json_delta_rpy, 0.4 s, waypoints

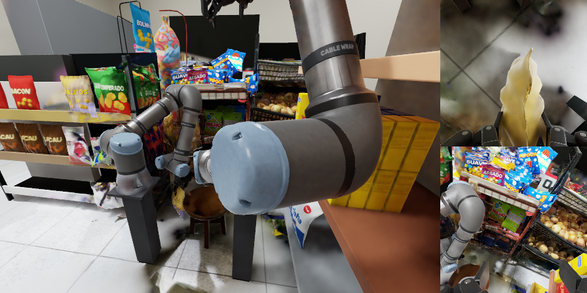R 50 -157 1084, 81 7 -59, 32 -89 32, 87. L 347 206 173, -4 11 -99, -75 66 10, 47. Camera -631 -252 940, 91 16 -38, 17 -98 0

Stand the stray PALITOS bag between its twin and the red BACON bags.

{"right": {"position": {"x": -0.4, "y": 0.2, "z": 0.0}, "rotation": {"roll": 0.0, "pitch": 0.2, "yaw": -0.2}}, "left": {"position": {"x": -0.1, "y": -0.8, "z": 6.0}, "rotation": {"roll": 0.0, "pitch": 0.1, "yaw": 0.2}, "grip": 0.50}}
